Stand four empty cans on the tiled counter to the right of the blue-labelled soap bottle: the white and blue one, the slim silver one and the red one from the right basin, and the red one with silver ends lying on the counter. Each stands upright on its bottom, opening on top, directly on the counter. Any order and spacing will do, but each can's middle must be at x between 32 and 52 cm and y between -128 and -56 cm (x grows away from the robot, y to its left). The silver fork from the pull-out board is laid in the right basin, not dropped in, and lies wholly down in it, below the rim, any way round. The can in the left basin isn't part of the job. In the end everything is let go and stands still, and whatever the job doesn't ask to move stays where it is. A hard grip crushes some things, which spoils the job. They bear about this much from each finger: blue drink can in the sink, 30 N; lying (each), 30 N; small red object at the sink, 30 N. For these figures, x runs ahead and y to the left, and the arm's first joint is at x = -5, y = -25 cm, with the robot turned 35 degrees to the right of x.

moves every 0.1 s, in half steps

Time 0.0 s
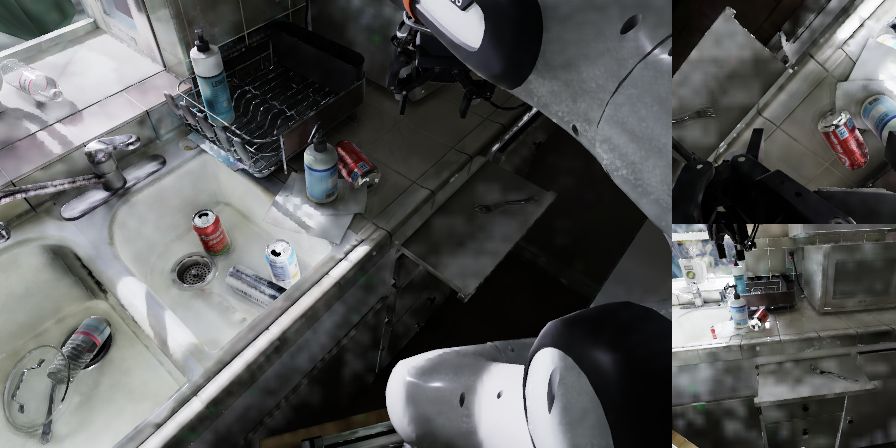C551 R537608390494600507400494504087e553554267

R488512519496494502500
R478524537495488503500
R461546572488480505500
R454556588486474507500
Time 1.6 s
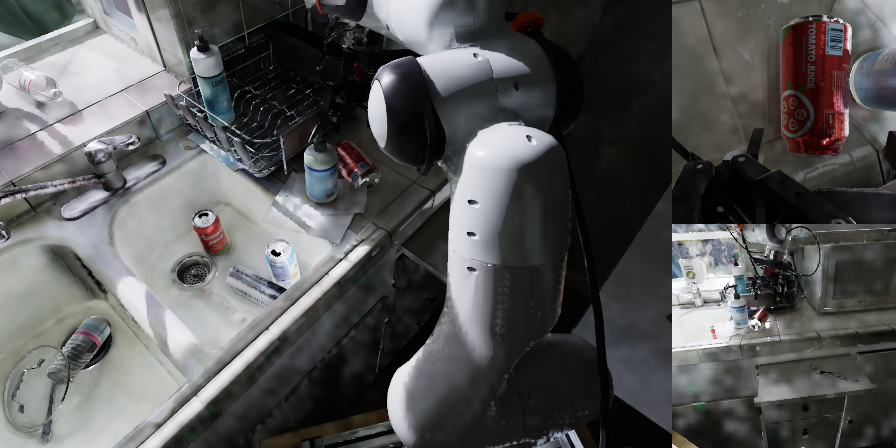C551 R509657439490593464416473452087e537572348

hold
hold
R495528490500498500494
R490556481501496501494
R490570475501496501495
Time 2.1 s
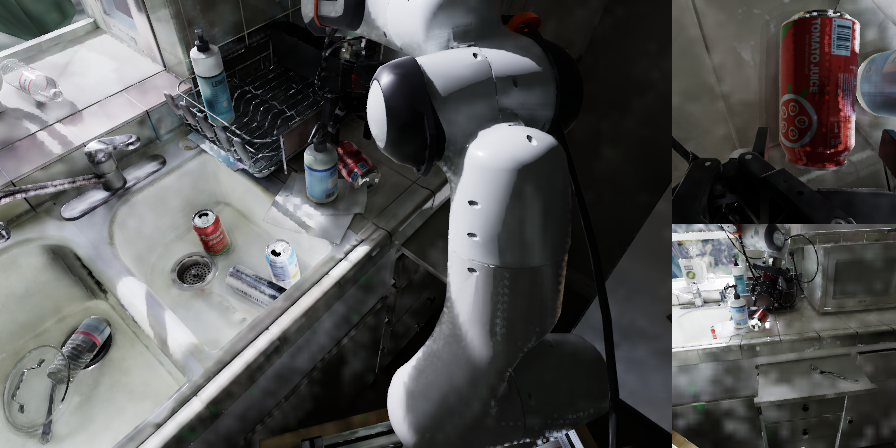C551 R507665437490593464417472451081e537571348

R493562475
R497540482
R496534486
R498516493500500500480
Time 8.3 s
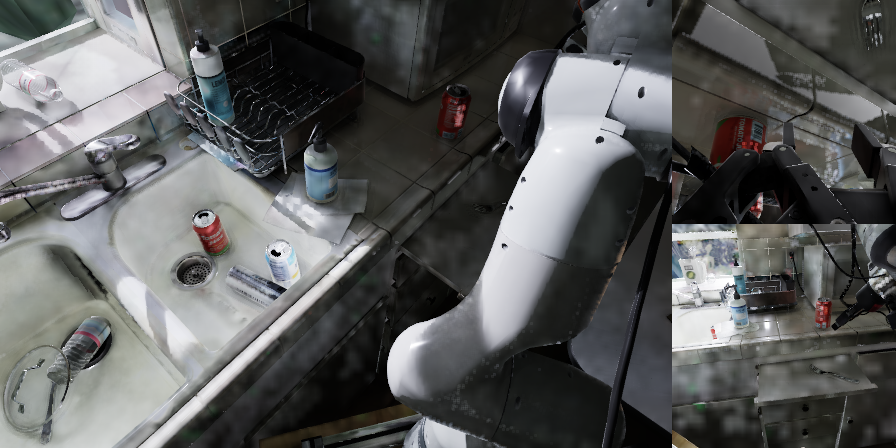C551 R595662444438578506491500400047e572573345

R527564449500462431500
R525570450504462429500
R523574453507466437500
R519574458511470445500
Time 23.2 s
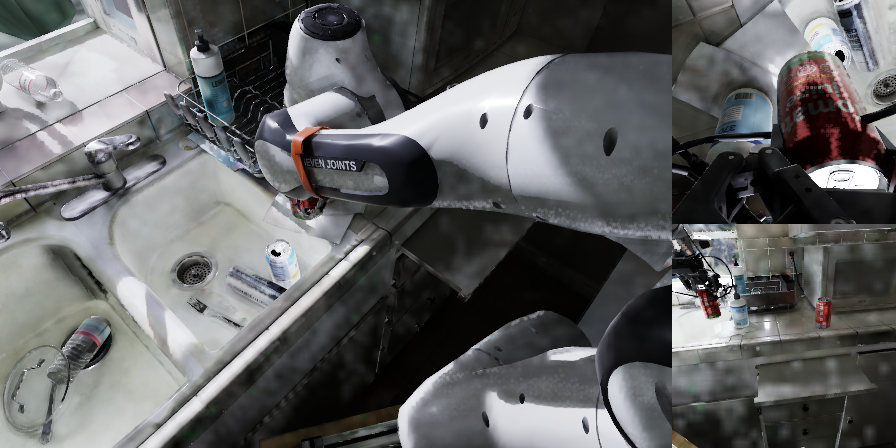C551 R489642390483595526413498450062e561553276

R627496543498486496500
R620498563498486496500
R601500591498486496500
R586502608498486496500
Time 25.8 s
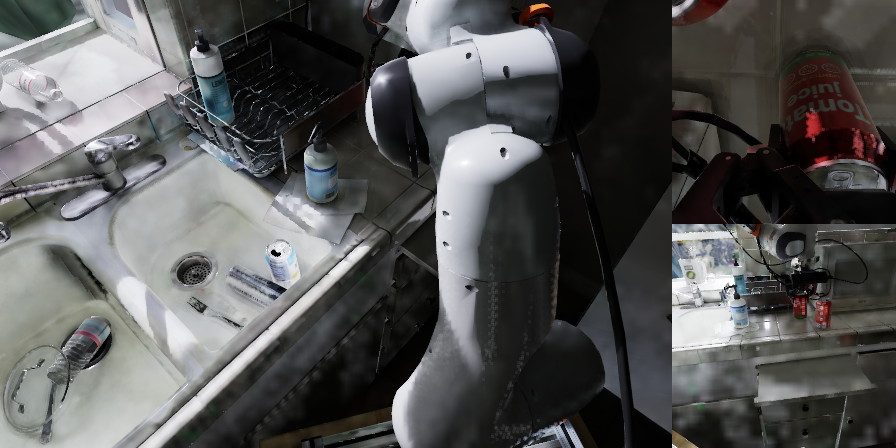C551 R534660474476595522433500426069e537568344

R500498500500500500523
R500500500500500500514
R505480494499500501505
R512460489
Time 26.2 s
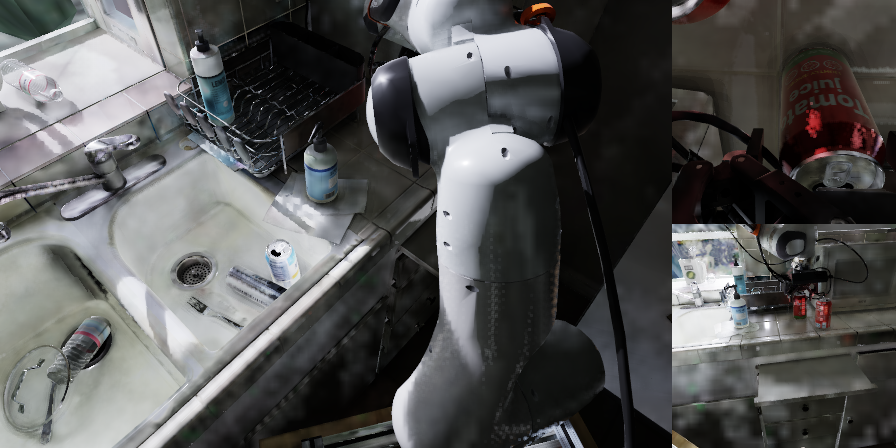C551 R534658474475594522433500426088e537567343

R520428480
R524414476
R510426461500504497500
R500444449500510497500
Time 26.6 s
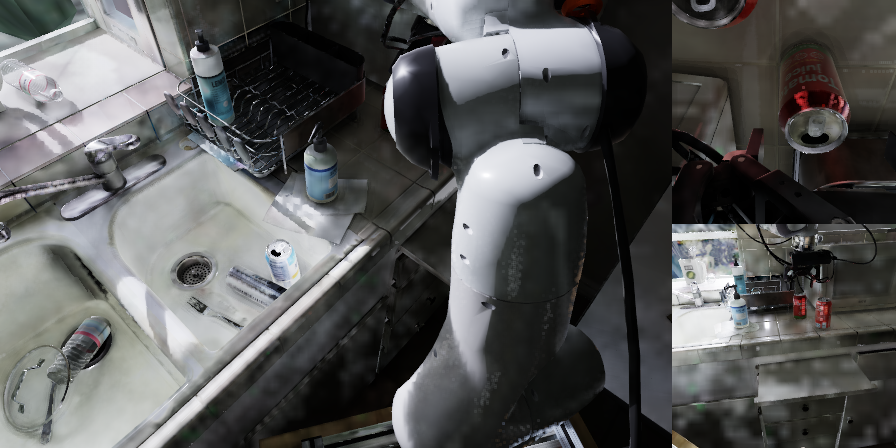C551 R538642468476594522431500427088e542561334

R480472413501518496500
R472482387503526497500
R462496368503530497500
R461500369504530496500
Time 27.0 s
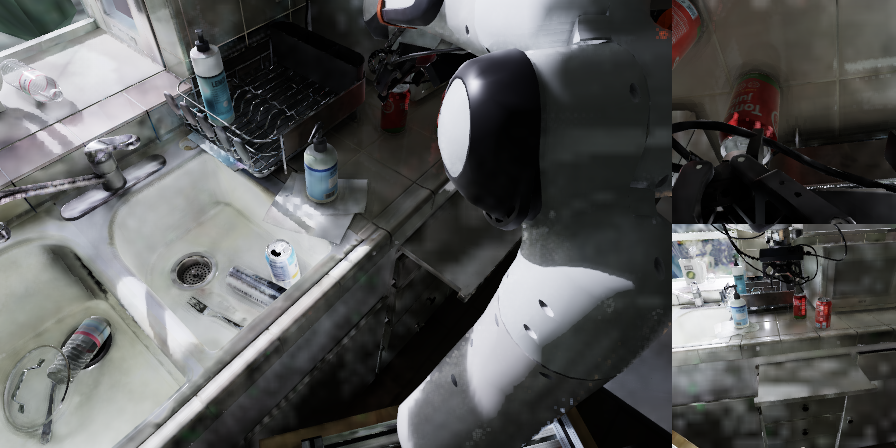C551 R531638445482595527419501441088e549552311

R460510374504530496500
R455514375504530496500
R451520377504532496500
R449520383505536494500
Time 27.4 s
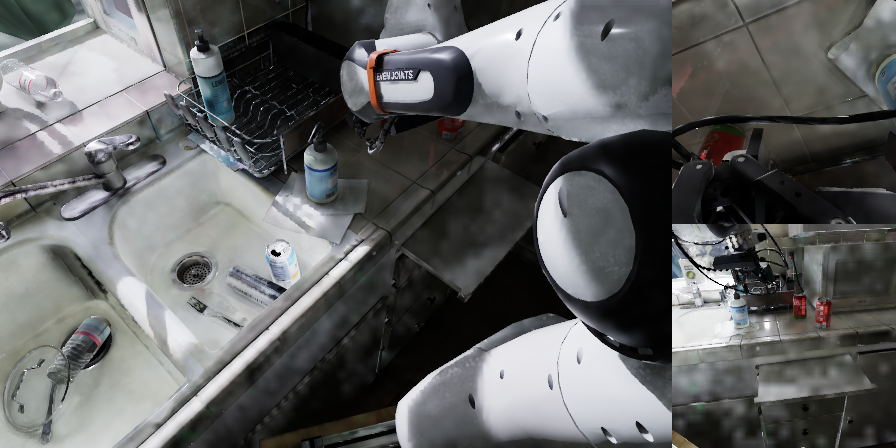C551 R520641420491594532408504462088e558551289

R438528389505538494500
R433534395505540494500
R419542413507544495500
R413548423508546497500
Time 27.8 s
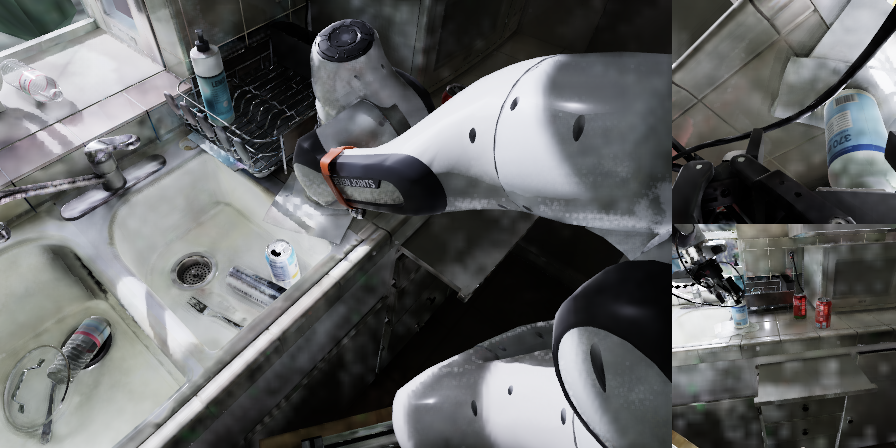C551 R504649399504593536401508492088e555552277

R407556439510546498500
R406562449513544498500
R410566460515542498500
R413566466518540500500
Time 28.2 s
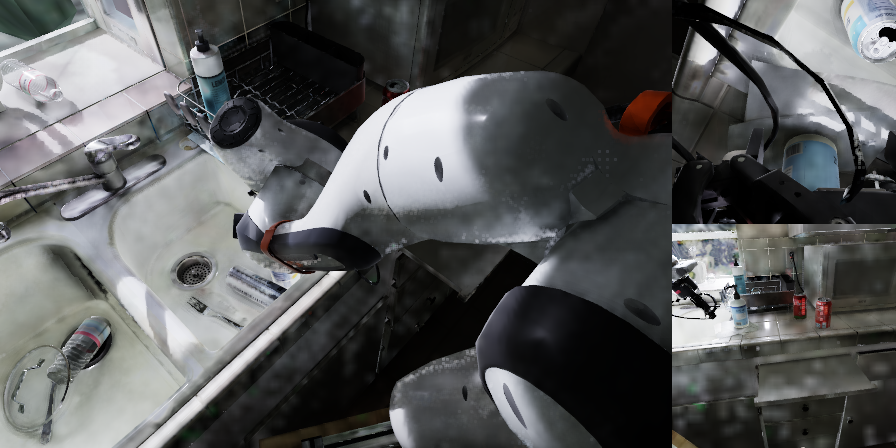C551 R485662387517589541403507525088e544551282

R423566475520536499500
R428568479518534497500
R433574489520536496500
R436576497520536496500
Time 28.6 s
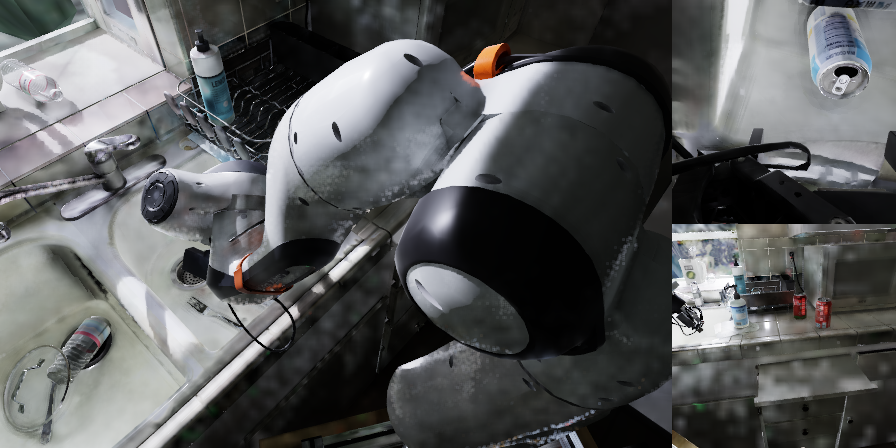C551 R471677382530583547413503550088e532552302

R445580510520536496500
R454584518518534495500
R476566524512522495500
R493546523507512495500
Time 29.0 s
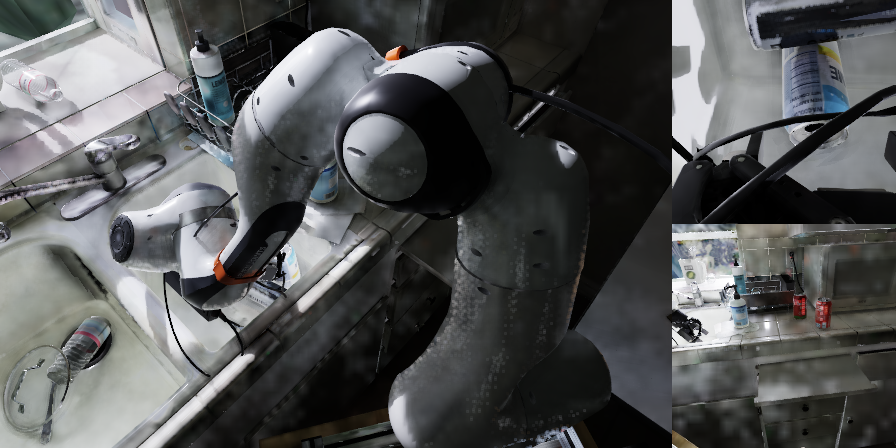C551 R463693385542578547425500567088e523563331

R505514515
R502504504
hold
hold
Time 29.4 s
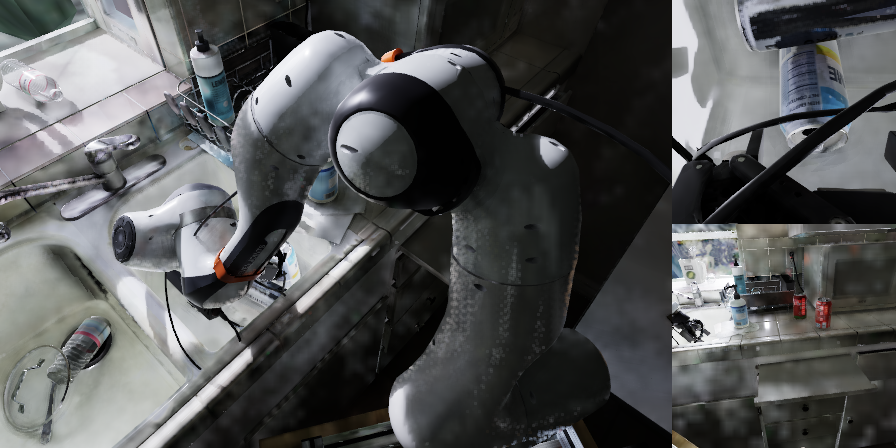C551 R464694386543577547426500567088e522564332

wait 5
R512522513
R524542527
R531562535
R529560536
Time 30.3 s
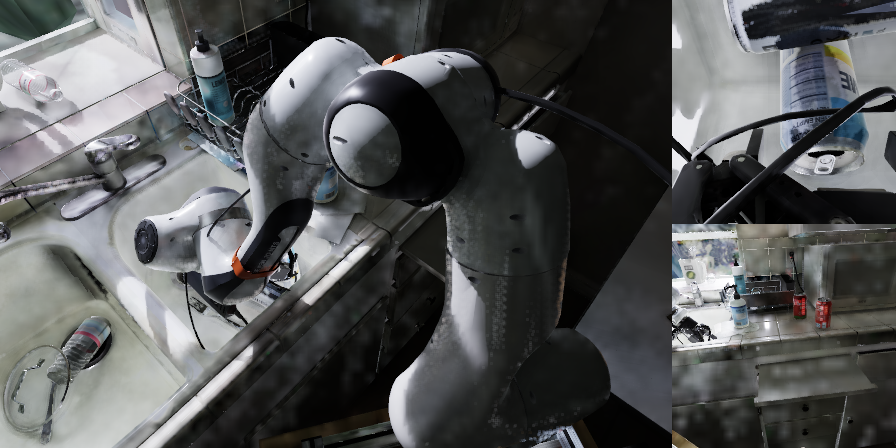C551 R468701391544577547426501568088e522567337

R520540526
R512528516
R502512507501498501474
R500506503501498501474
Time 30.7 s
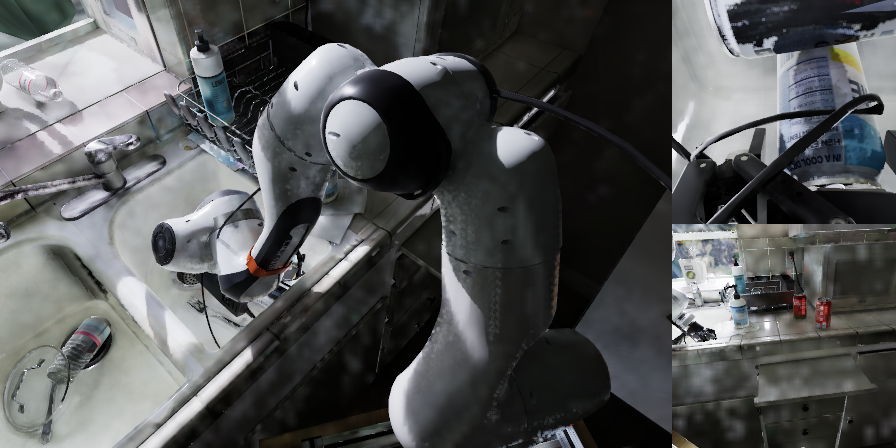C551 R472708395543576548426500567085e522570341

R499502499499500501477
R500500497499500501487
hold
hold
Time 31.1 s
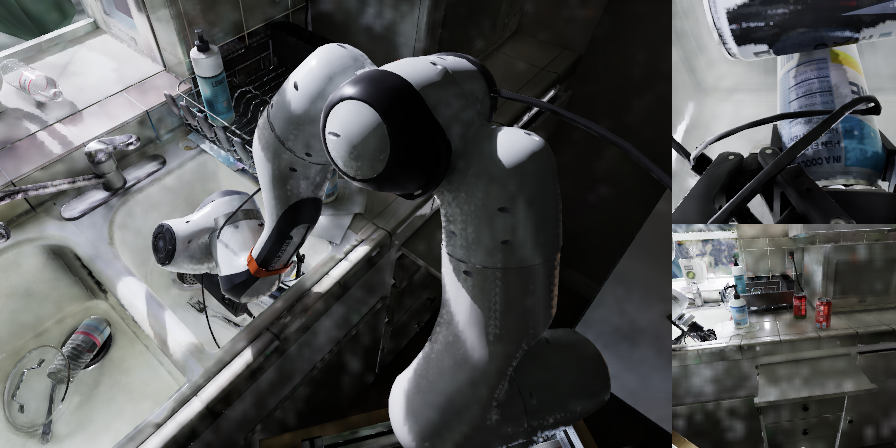C551 R471708395543577548426499567062e522570341

hold
R501482496501502499500
R499464492503502497500
R499452483505502494500
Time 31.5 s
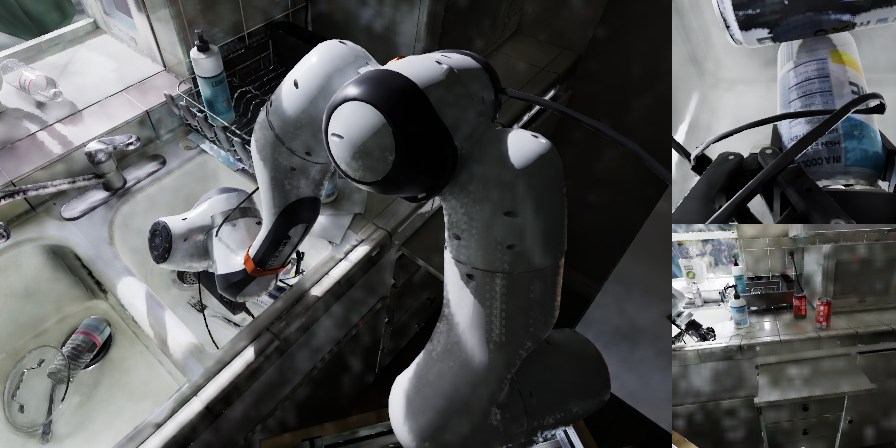C551 R471703394544576549426499568062e522568338

R499456477507502493500
R500462473508502491500
R497460473507504493500
R498460472507504493500
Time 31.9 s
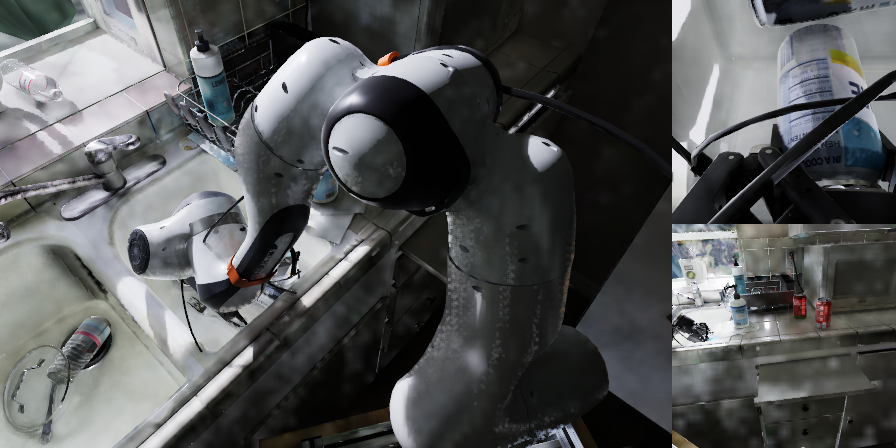C551 R471695389549571551427500569062e521564332

R497460473507502493500
R498466475507502493500
R498468475505502494500
R499482486
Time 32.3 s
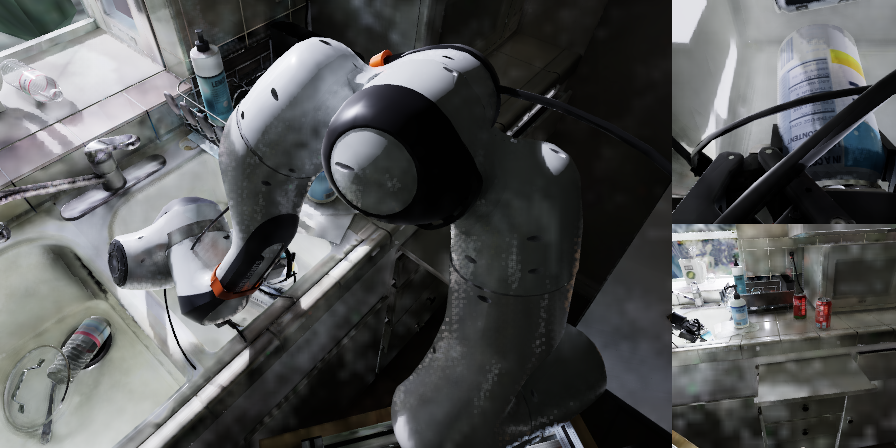C551 R470688384552566554428501569062e520562328

R501494496
hold
hold
hold
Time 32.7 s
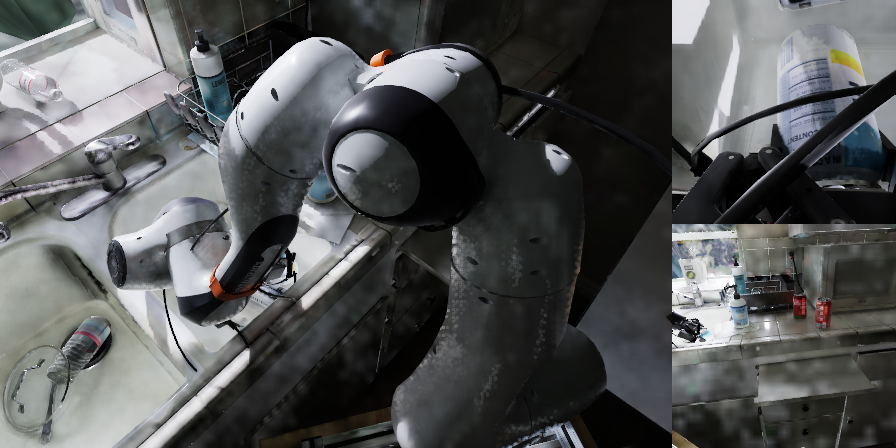C551 R471688384553566554428501570062e521562326

hold
R496478486
R494454473501498499500
R499418462496492502500
R506402457489486506500
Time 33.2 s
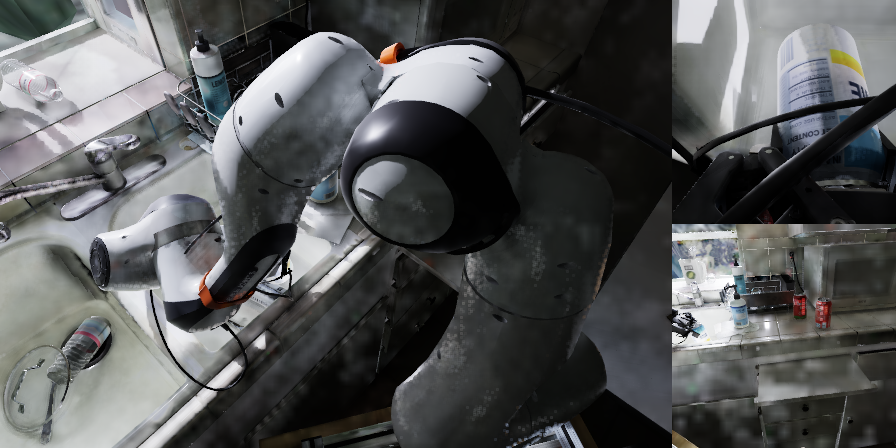C551 R469677378550568555425501566062e525557315

R518404476480480514500
R526414488478478516500
R543422509475472516500
R554422518475468513500
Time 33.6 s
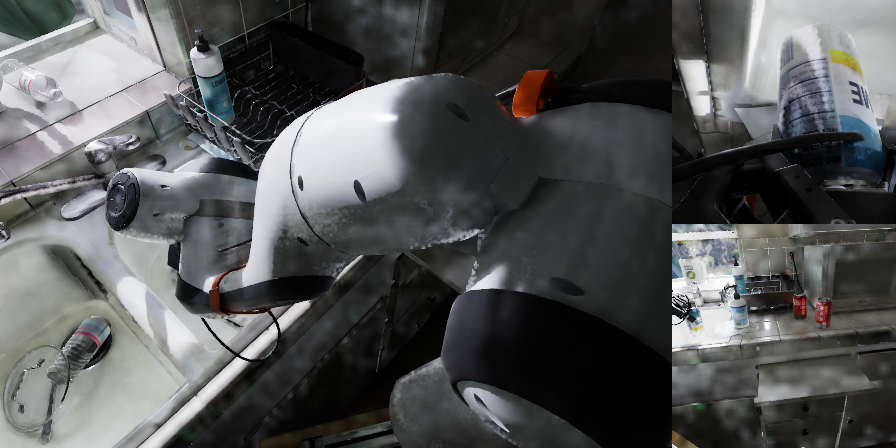C551 R475658378533580551414503551062e539551283

R569428531474462512500
R576436535474460509500
R584448547475456507500
R586452554479452506500
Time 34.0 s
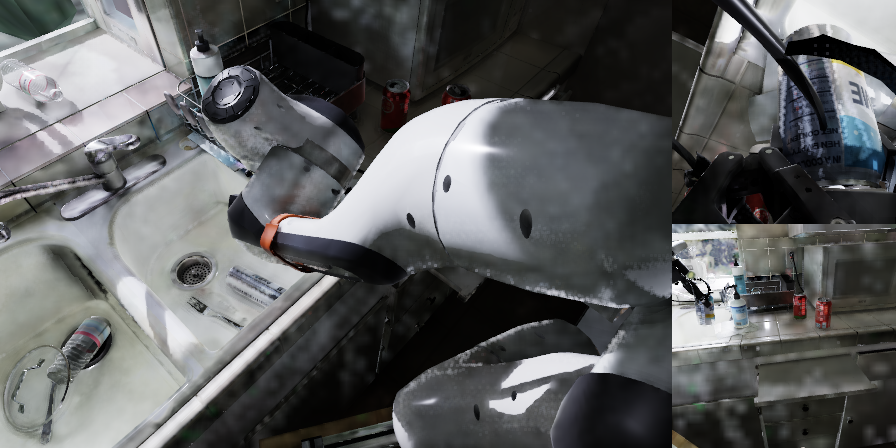C551 R489646386516588544403505525062e553553270

R586462563483450504500
R585468570486446504500
R576474583490444505500
R568478595495444506500
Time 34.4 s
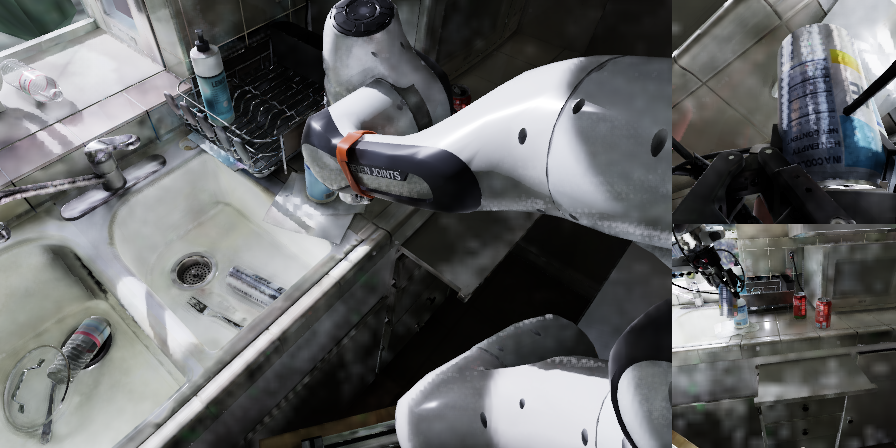C551 R509638403496593538402504480062e563553275

R547490610499444507500
R531496618502444507500
R513506621505450510500
R505512619506456511500
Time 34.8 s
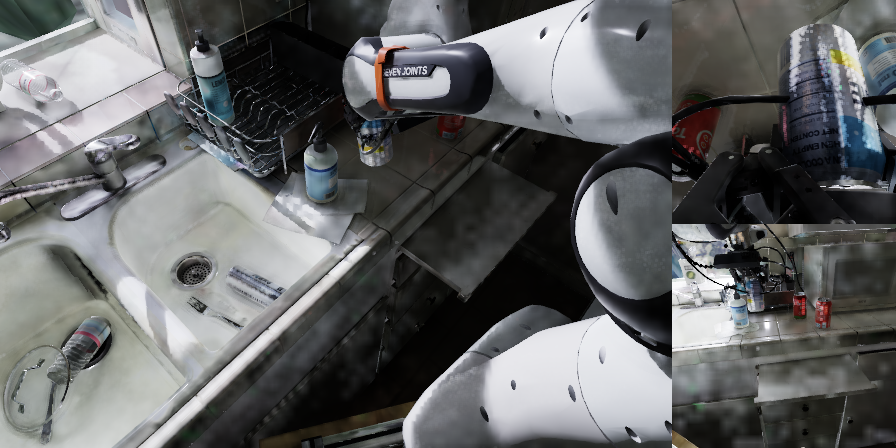C551 R516638427478591535417501445062e562551294

R493522611511462515500
R489526603512468516500
R487532582515478516500
R486532567517486517500
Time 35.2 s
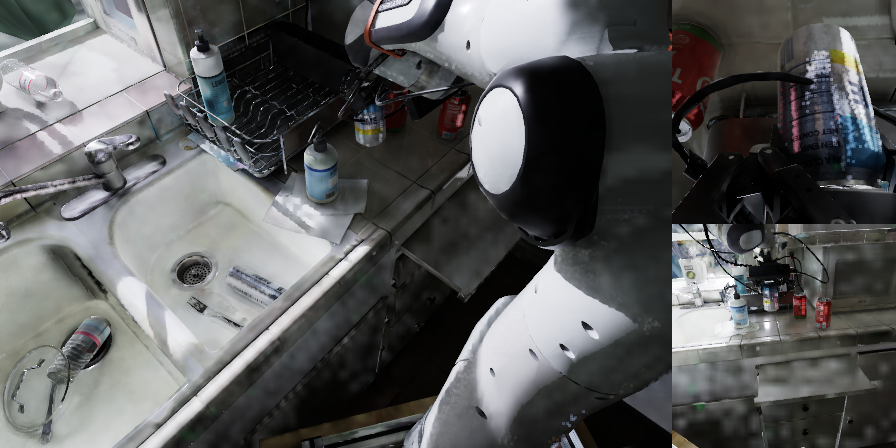C551 R514644446461584537430499429062e551552311

R488544550516490515500
R491554543515492513500
R493556523507496507500
R495548509
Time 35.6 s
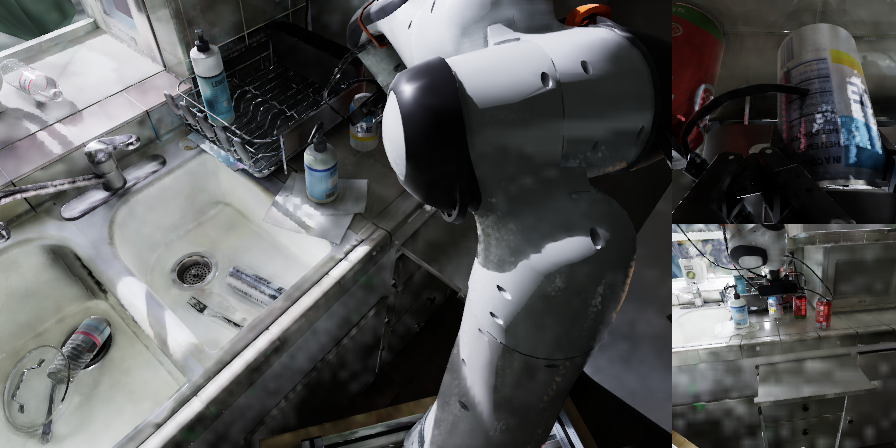C551 R513655452454579541433500426062e538555320

R497532500
R499524501
R499514501
R499504501
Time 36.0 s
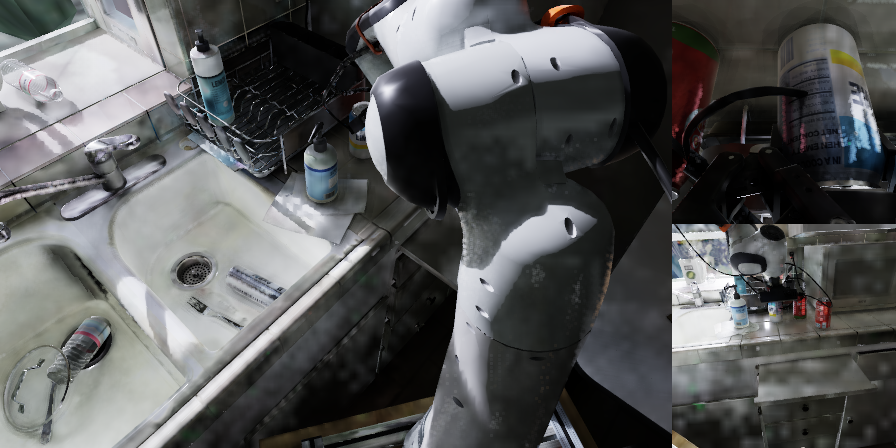C551 R513660452454579541433500426062e535556322

hold
hold
hold
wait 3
R499500499500500500526
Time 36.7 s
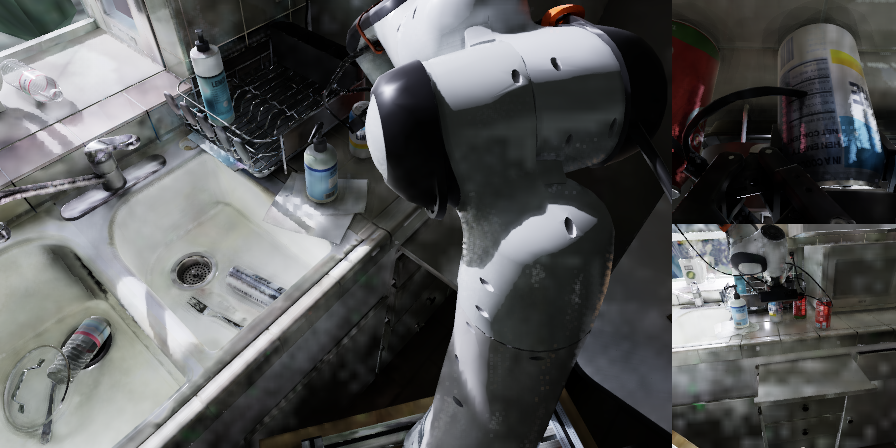C551 R513659453454579541433500426062e535556322

R499498499500500500526
R500500500500500500523
R500500500500502500514
R511484491500502500505
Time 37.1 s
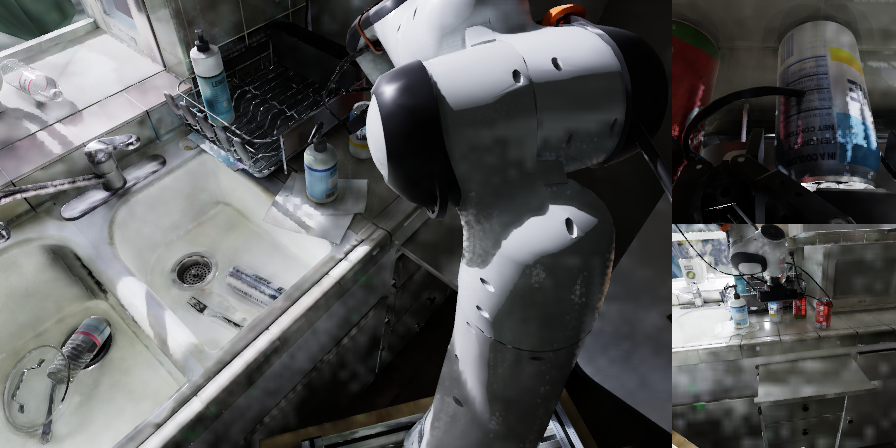C551 R513659453454578542433500426088e537555321

R520466480
R533440465
R543430458
R529440446496498496500
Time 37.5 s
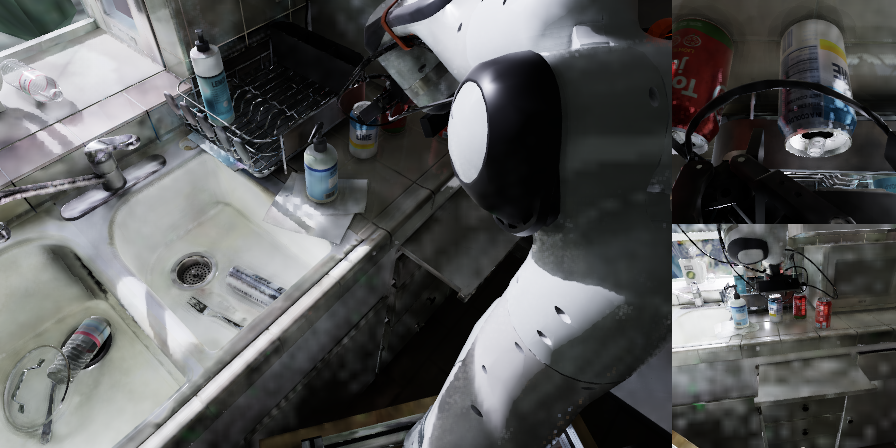C551 R520647446454578542433500426088e551552311

R513452437492498491500
R484478409487500481500
R470496386484500475500
R457516371484502473500
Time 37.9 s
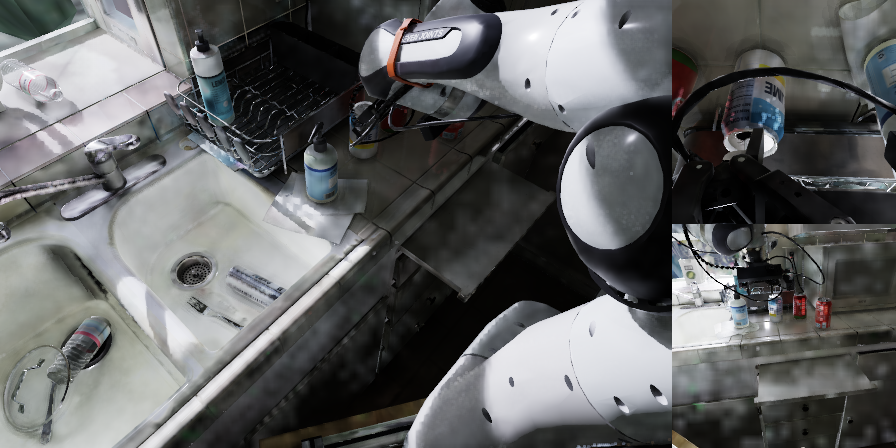C551 R515643426464587533434502425088e564551296

R454522377487506472500
R443534383488506471500
R438540386490506472500
R433544395490506475500
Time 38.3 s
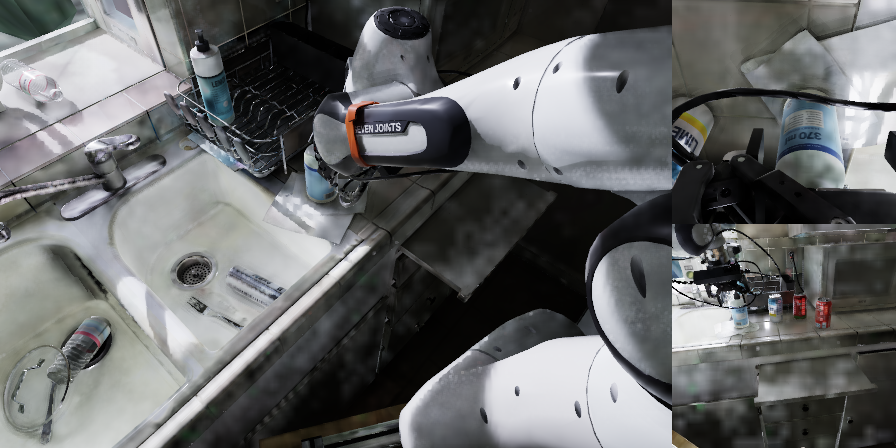C551 R502650402483595526433508426088e562551284

R426546403490504475500
R415552415493500475500
R409558425494498476500
R404566439496498478500
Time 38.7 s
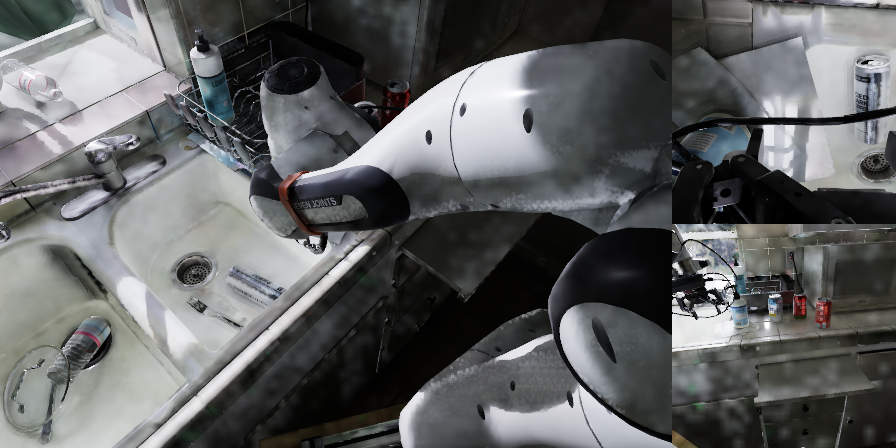C551 R484662383499598521436516425088e554551286

R403570447496496478500
R401578461497494479500
R403586468499494480500
R414598491499494483500
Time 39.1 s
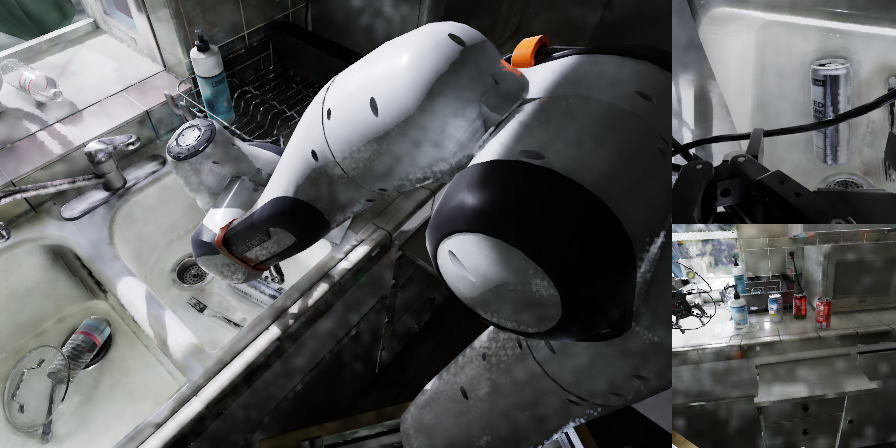C551 R464679374512597519442523421088e537552302

R421608505498492485500
R438612522496492486500
R448608529496494489500
R475580526498498493500
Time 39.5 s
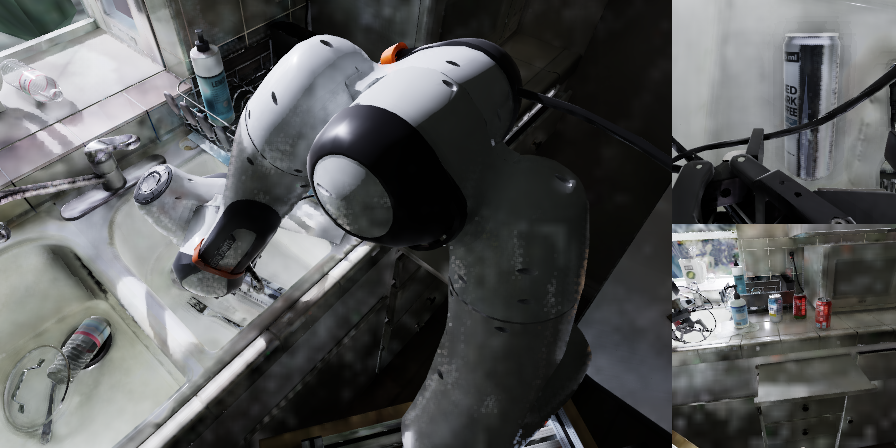C551 R452702377520597517449525418088e519561323

R491556519
R501522508
R500506503
hold
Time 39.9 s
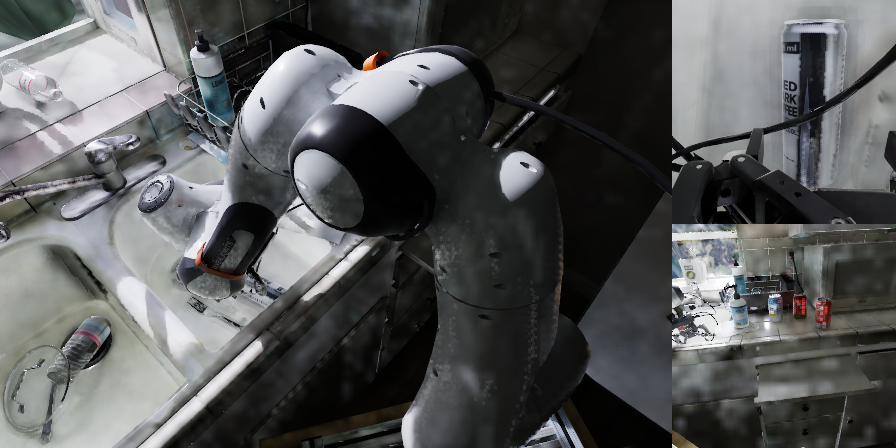C551 R452706379520596517449525418088e516564327

hold
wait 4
R503530505
R506558511
R508576515
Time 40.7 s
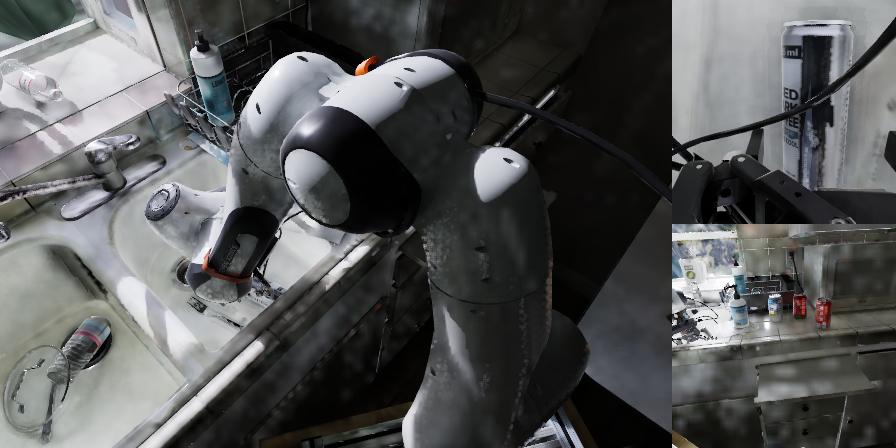C551 R453714380521596517449525418088e513567330

R507568517
R505544512
R503536505
R500518506501500499469
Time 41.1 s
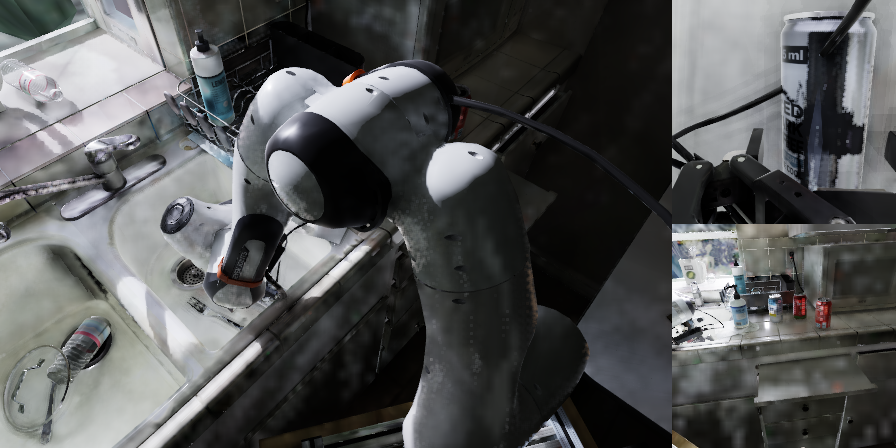C551 R455723382521596517449526418086e510572335

R499508504501500499469
R496500502500500500472
R499500499500500500481
R500502500499500501491
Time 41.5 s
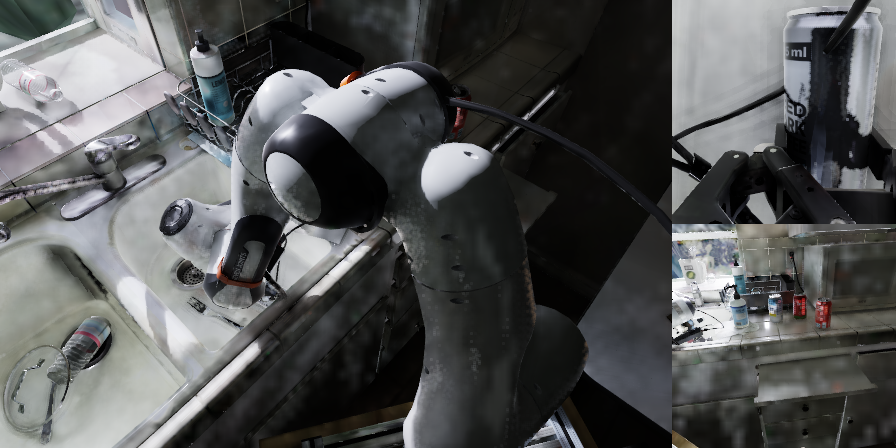C551 R455723382522596518449526418057e509572335

hold
hold
R500476494499502499500
R499452492499504499500
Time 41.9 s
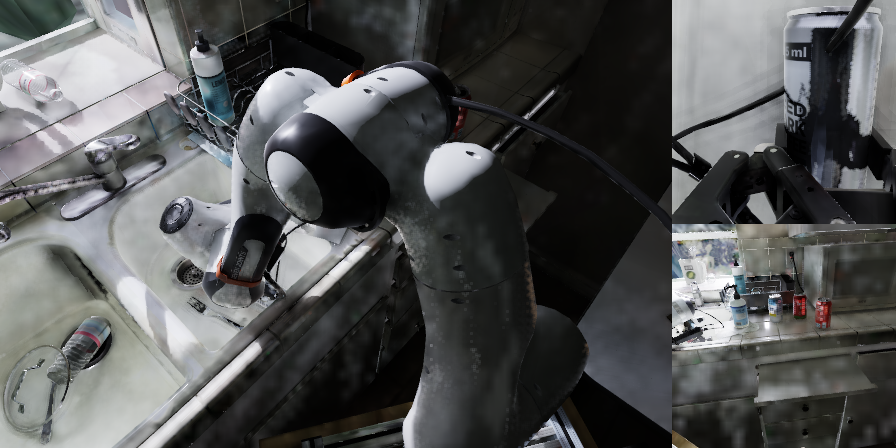C551 R455723382521596517448526418057e509572335

R498412485497514497500
R497394476494522498500
R497412476493518499500
R498438485494514500500
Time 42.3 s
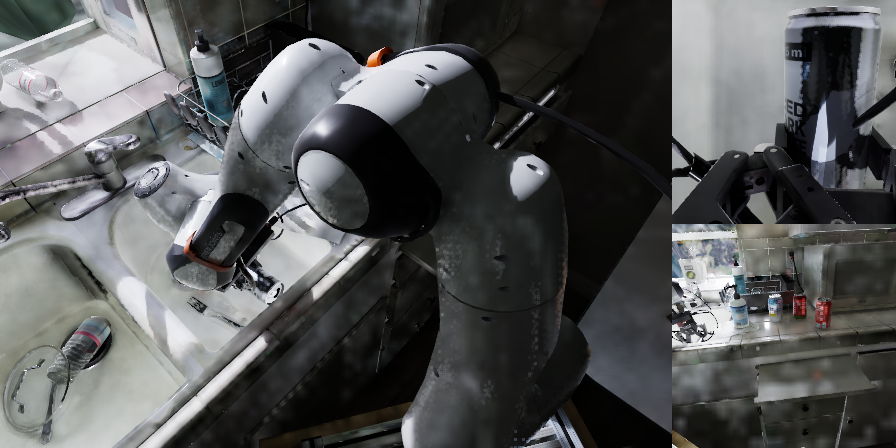C551 R454702378524596511438524425057e517563326

R502480494496508499500
R501494499
hold
hold
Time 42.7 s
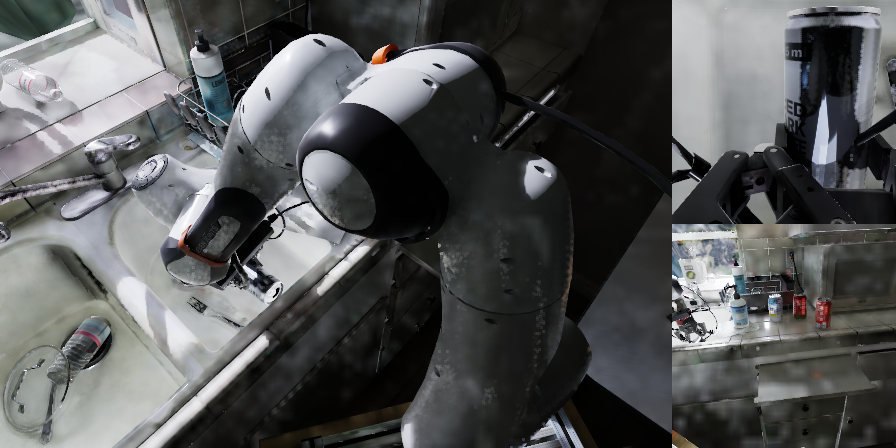C551 R454701377525596509437523426057e518562325

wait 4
R500476494497506500500
R499452489496514499500
R507408483490526499500
R513386477487536499500
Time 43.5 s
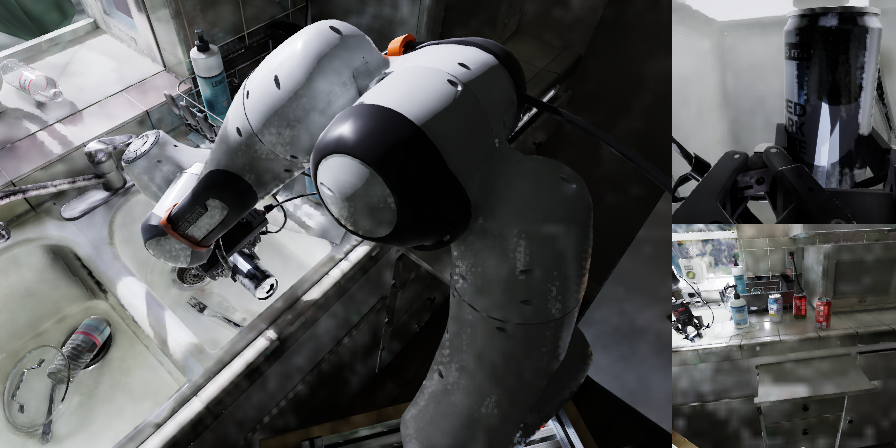C551 R454688375526597501426520436057e522559321

R530374481482546503500
R543376482479550503500
R565386490475558504500
R576394495475564504500
